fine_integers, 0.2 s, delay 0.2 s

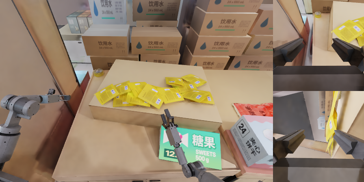R 642 -184 253, 92 25 31, 30 8 -95, 74. L 698 471 340, 74 -2 -67, -1 -100 1, 74. Base. Camera 103 -1 934, 74 0 -67, 0 -100 0
64212,-18443,25277,-10619,8150,-11197,7420,69785,47053,33969,28572,-156,12737,7420,0,0,0

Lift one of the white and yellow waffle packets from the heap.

65990,-18387,25192,-12952,8437,-9680,7420,69787,47044,33960,28572,-135,12727,7420,-12,4,-2
